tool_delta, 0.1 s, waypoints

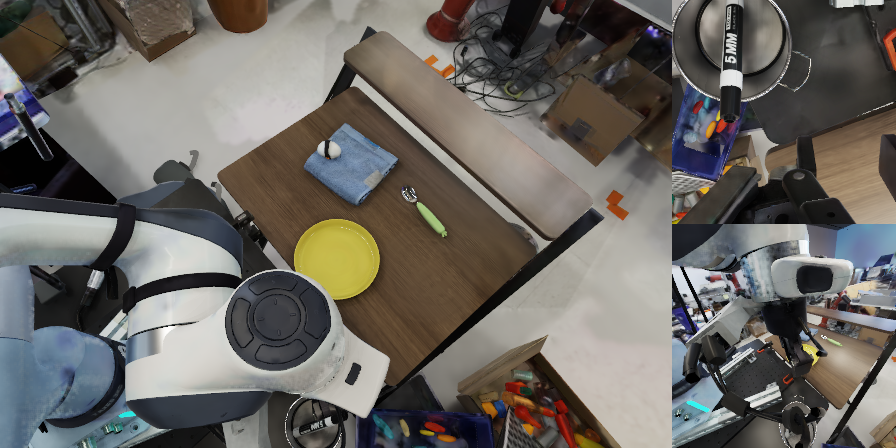R -27 627 65, 3 100 1, -32 0 95, 37. Camera 821, 0 91 42, 100 0 0

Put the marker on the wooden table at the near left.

R510463534508503506501
